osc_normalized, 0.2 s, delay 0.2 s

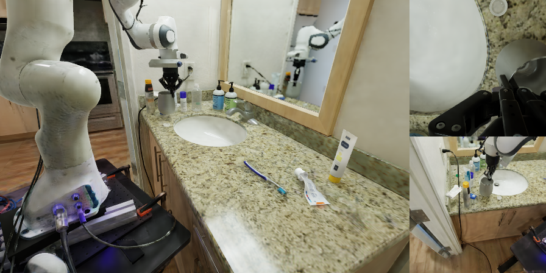R 546 240 134, 2 -3 -100, -45 89 -4, 5. Camera -96 -579 392, 66 61 -43, 68 -73 2

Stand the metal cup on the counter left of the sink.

[-0.002, -0.004, -0.065, 0.000, 0.000, 0.000, 1.00]
